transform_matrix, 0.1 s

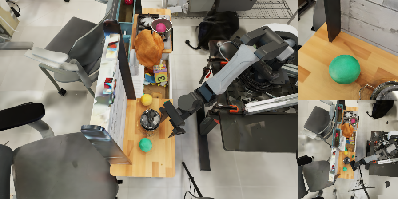R 486 315 213, 68 45 -58, 55 -84 0, 74. Camera 541 588 1033, 3 -45 -89, -100 -7 0
matrix: 0.485 0.546 0.683 0.486 0.316 -0.838 0.445 0.315 0.815 0.000 -0.579 0.213; gripper: 0.074

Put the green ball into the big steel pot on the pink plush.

matrix: 0.458 0.553 0.696 0.492 0.303 -0.833 0.463 0.324 0.836 -0.001 -0.549 0.221
